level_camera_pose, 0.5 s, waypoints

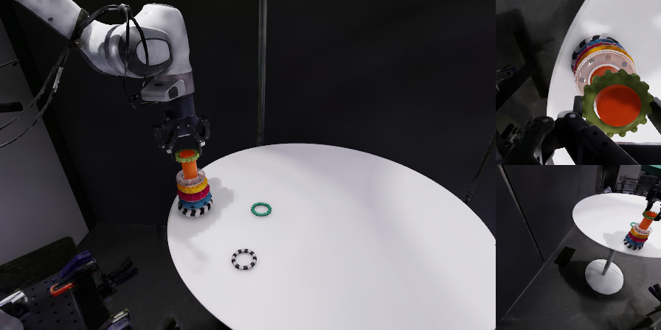R -172 308 623, 1 100 2, 90 -2 44, 67. Camera 494, -1 48 88, 100 2 0
R457577406501600502590498544067

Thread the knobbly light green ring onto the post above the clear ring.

R457586407500600502590499544026
